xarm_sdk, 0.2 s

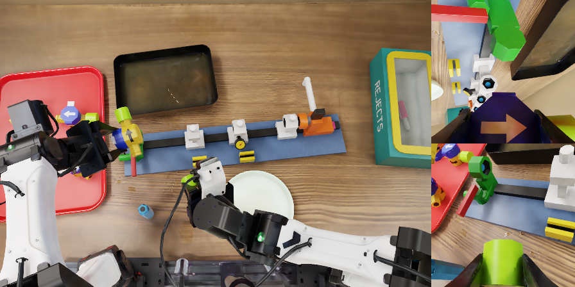R 186 88 125, 61 55 -57, 45 -84 -32, 28. L 274 245 167, 42 -52 -74, 89 39 23, 45. Camera 24 35 906, 31 0 -95, -1 -100 0
right.set_servo_cartesian([186.3, 87.7, 124.9, -150.8, -49.2, 5.2])
right.set_gripper_position(251)
left.set_servo_cartesian([273.6, 245.4, 167.3, 162.9, 38.8, 102.7])
left.set_gripper_position(404)

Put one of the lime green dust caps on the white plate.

right.set_servo_cartesian([181.3, 53.7, 106.5, -161.1, -48.5, 15.1])
right.set_gripper_position(151)
left.set_servo_cartesian([268.3, 243.4, 163.9, 156.7, 32.3, 95.1])
left.set_gripper_position(301)
